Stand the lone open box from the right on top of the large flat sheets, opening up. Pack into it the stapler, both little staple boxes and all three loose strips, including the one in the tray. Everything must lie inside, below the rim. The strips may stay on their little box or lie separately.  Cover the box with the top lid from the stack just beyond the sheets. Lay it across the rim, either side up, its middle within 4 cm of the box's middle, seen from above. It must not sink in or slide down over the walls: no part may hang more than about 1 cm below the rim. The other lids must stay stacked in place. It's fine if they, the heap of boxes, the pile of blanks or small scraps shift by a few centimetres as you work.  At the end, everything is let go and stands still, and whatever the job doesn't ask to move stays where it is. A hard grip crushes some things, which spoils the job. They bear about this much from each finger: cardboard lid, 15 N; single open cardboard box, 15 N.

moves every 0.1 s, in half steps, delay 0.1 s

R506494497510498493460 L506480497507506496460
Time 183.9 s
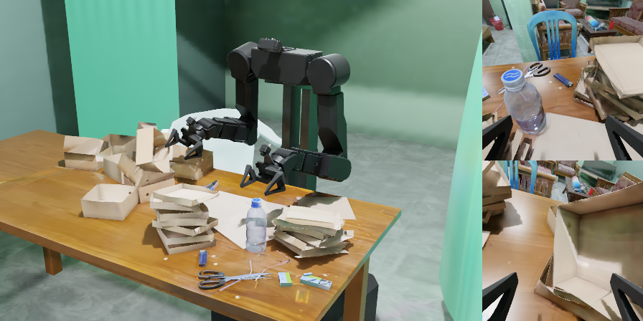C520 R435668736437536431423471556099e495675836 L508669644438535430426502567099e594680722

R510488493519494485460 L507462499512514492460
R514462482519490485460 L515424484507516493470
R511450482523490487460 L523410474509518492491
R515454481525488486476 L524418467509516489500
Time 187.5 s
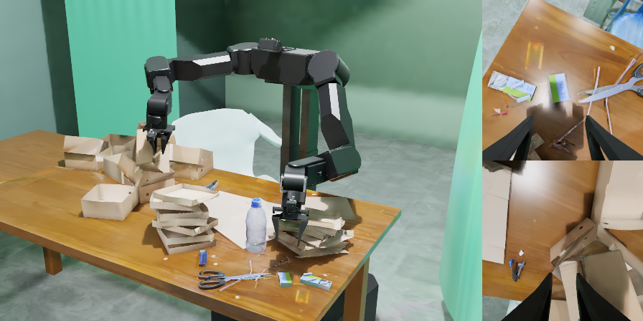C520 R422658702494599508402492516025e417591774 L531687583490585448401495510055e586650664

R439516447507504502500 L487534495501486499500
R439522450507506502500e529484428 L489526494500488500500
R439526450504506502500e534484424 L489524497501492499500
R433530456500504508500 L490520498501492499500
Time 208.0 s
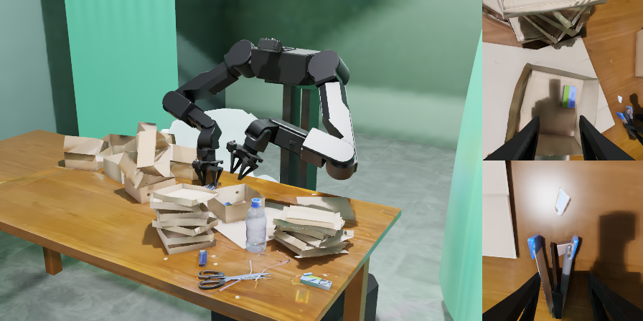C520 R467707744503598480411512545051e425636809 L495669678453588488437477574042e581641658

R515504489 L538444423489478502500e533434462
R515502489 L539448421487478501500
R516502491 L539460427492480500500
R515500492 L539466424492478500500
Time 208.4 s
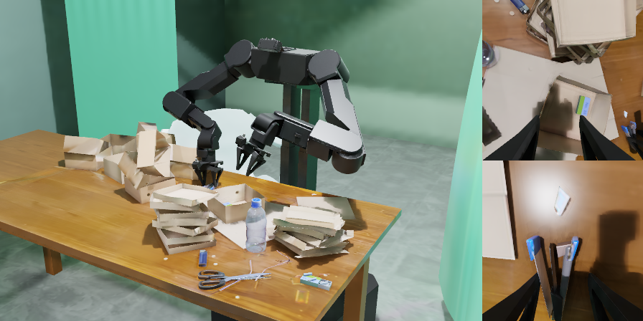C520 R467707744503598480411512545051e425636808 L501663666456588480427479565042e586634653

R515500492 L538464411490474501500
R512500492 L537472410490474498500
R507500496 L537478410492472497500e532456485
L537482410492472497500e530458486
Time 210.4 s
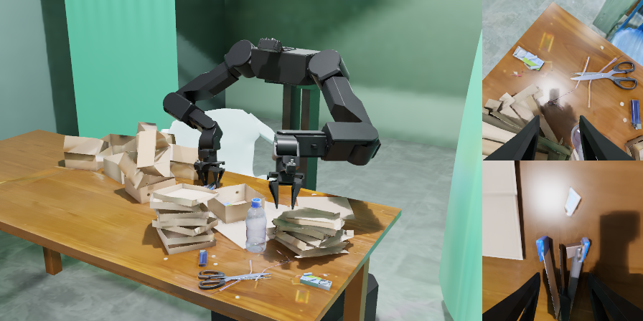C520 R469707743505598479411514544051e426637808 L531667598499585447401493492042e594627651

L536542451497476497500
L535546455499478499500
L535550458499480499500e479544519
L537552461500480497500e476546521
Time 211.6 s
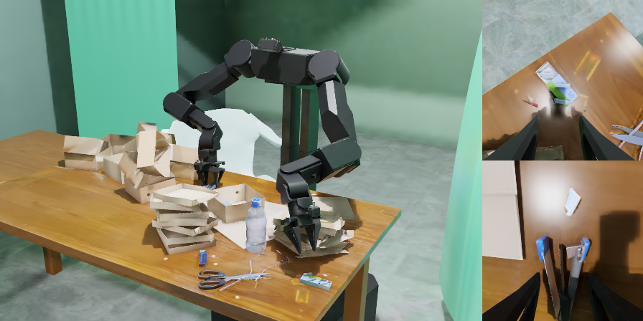C520 R469707743505598479411514544051e426637808 L546691582519583448407498463042e584641657

L506502483497494500500
L502498485497494503500
L499496484497496503500
L500490482497496503500
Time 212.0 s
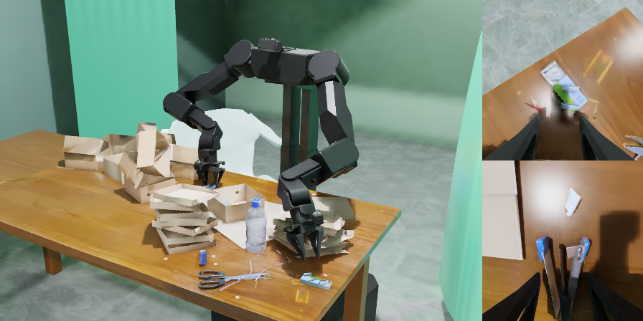C520 R469707743505598479411514544051e426637808 L548695581522583448408499461042e583642658

L500490482497496503500
L497486484496496504500
L492484488
L491482490
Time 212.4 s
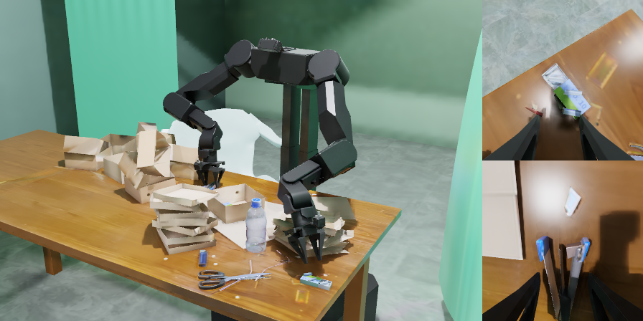C520 R469707743505598479411514544051e426637808 L549696580522583449409499459042e582642658

L493480490
L493480490
L492480488
L493482490
L496486493
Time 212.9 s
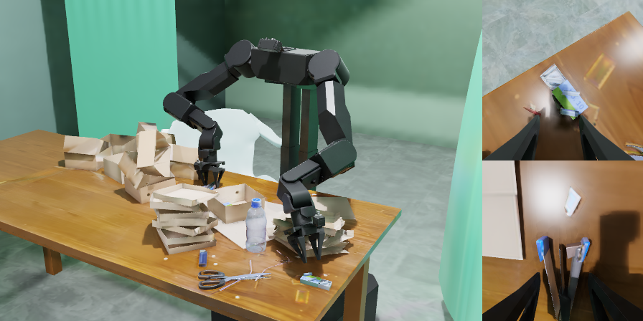C520 R469707743505598479411514544051e426637808 L548694579522583448409498458042e581642658

L500494497
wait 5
L504498499
R500500500500500500463 L501500499500500497531
R500500500500500500463 L501500499500500497531
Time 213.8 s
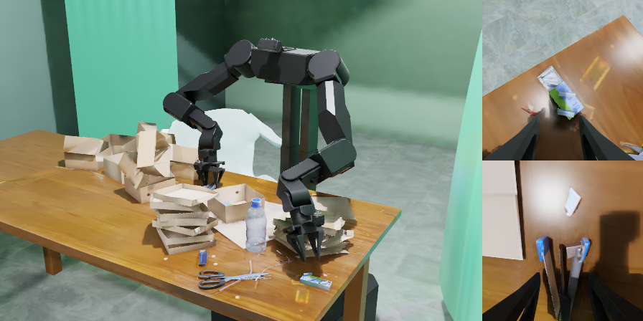C520 R469707743505598479411514544039e426637808 L547694578521583448409497459054e581642657

R500500500500500500476 L501500499499500499519
R500500500500500500493
R500500500500500500493
R500500500500500500493 L504504502
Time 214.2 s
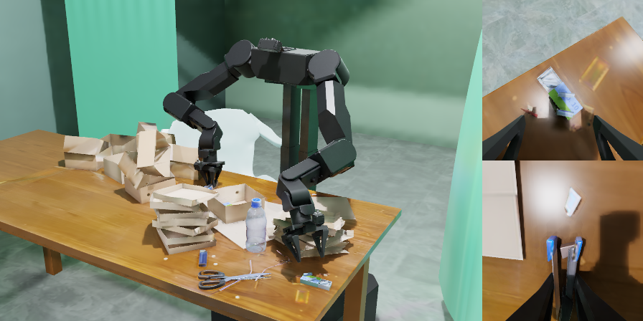C520 R469707743505598479411514544021e426637808 L547693578521582447409497459072e581641657

hold
L506512489
L510520478
R502478496500494500490 L517532474
R505456493499486499490 L507536475506498503500
R502432485497480500504 L499538484506498503500
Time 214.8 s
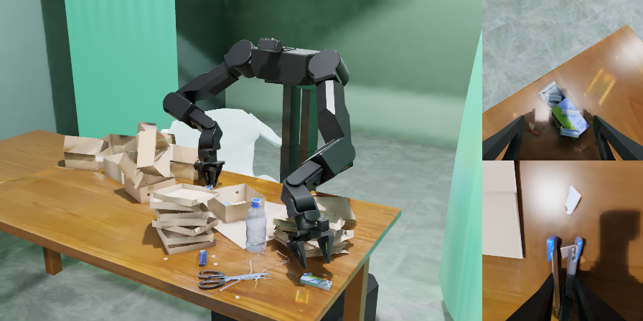C520 R470706743507598481410514541021e425635806 L551697572522581445408498460072e579640656

R500416482496478501500 L500538492506496503500
R495414483494478503490 L497536500506496503500
R495416488496480501490 L494530503
R498420486496478501504e480456496 L490524504
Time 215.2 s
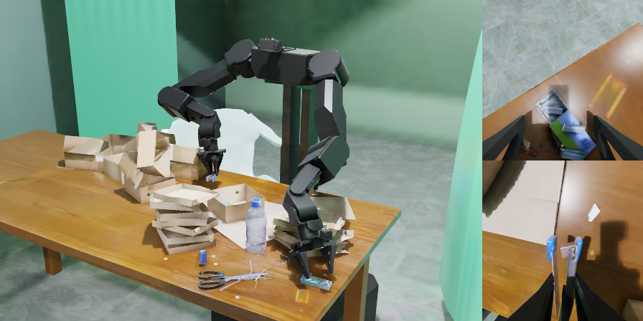C520 R472691739512598481405517527021e421627802 L553702570523581446409499459072e575638655

R501420480496478501500e483458491 L488522505
R506426468494478500490 L487518504
R511426452492476500490 L486516505
R523440442492476497504 L486512505
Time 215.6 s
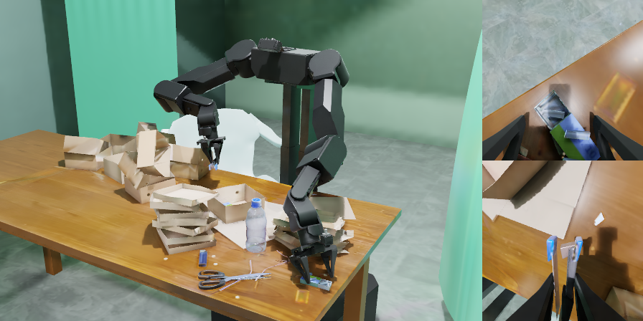C520 R474679736515597483402518512021e418621798 L553705569523581447409499459072e573638655

R533450435493474495500 L486512505
R530468429496478496500 L486510505
R522480423497484497500 L483508505
R521492422497486497500 L483506505
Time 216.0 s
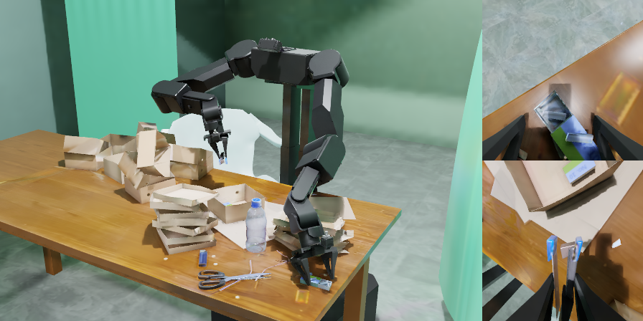C520 R483672725524596485403524493021e419620786 L553706569524582447409499458072e572637655

R522496423497486497500 L483506505
R521498425497488497500 L483506505
R522498423497488497500 L481506506
R522498423497488497500e519482429 L486504505
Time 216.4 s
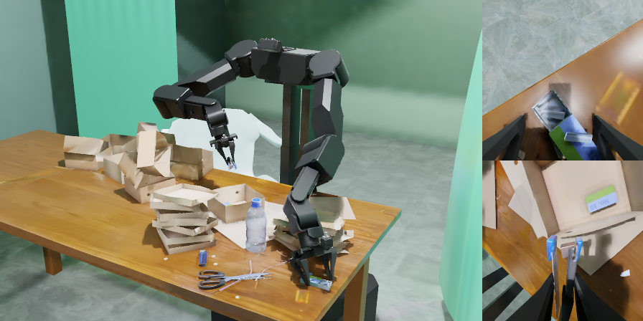C520 R491673712530595488406528481021e423621772 L552707570523582448409499458072e571637655

R521498422497488497500e521478427 L493502501
R516506426499486501500
R520518430501486499500
R521536440501486499500
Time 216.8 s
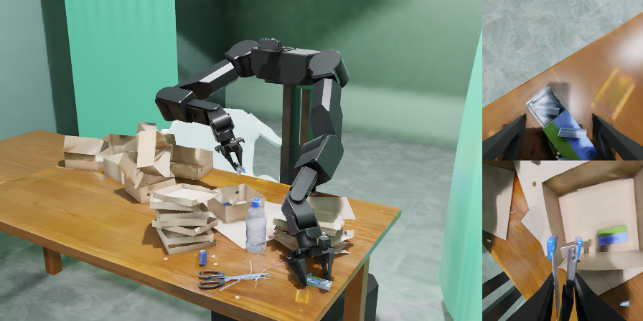C520 R498674699536593491410531469021e428620760 L551707570522582448409498458072e570637655

R516546443499488499500
R509562459501490499500
R509574471504492499500
R508584482504494502500
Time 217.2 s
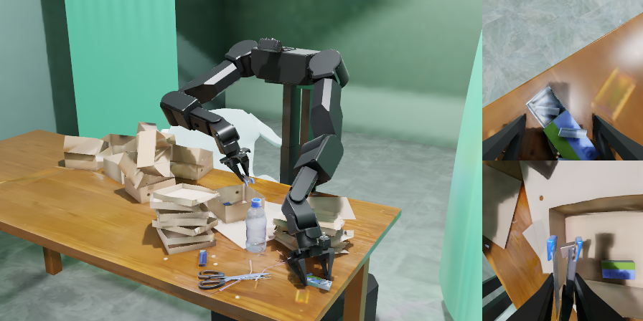C520 R503682690540592494415534459021e434623752 L551707570522582448409498458072e570637655

R504578483501494501500
R499554490
R493544493503500503500
R496540493501498501500
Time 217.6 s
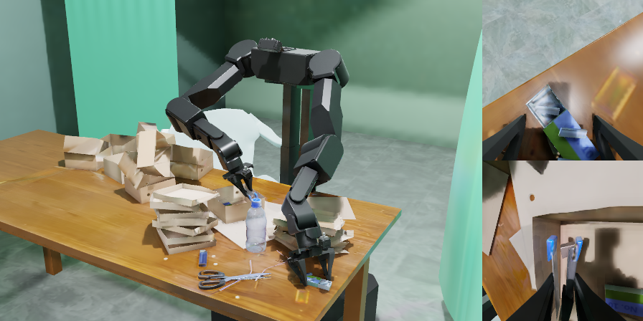C520 R505693688541591495417535457021e438628749 L551707570522582448409498458072e570637655

R500542494501496501500
R497538497
R494526497
R493520498
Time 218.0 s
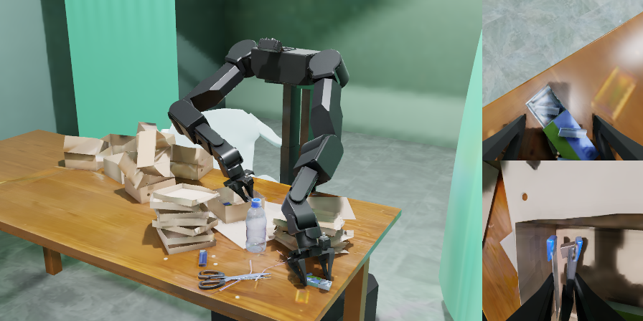C520 R506699687541591496418535455021e441631748 L551707570522582448409498458072e570637655

R494520500e507516505
R496524501e508516503
R499522501
R494516497
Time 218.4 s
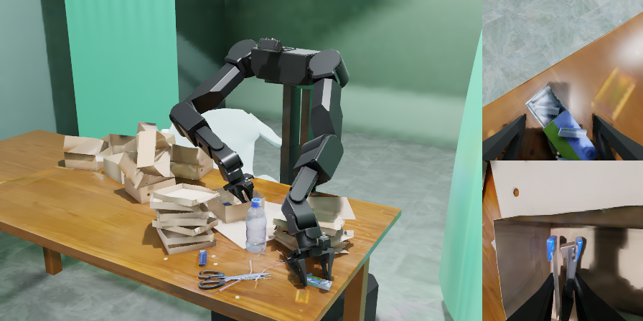C520 R506702688541591497418535455021e442633749 L551707570522582448409498458072e570637655

R494512497
R496510498
R496508498
R496506498
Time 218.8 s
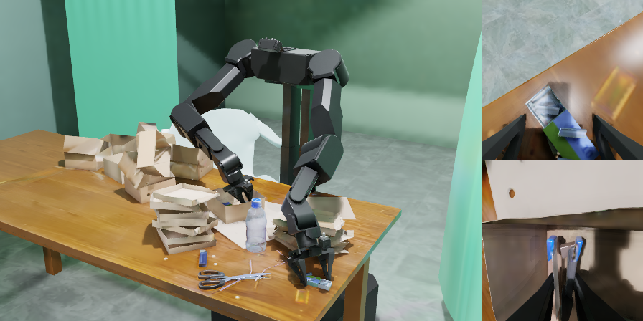C520 R506703687541591496418535455021e442633749 L551707570522582448409498458072e570637655

R496504498
R497504500
R496504501
R497504500
R497504500
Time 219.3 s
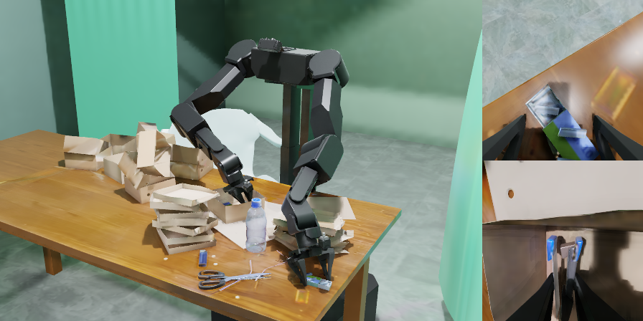C520 R505704687540591496417535455021e442633749 L551707570522582448409498458072e570637655

hold
hold
hold
R501500501500500500516 L500502500500504500467
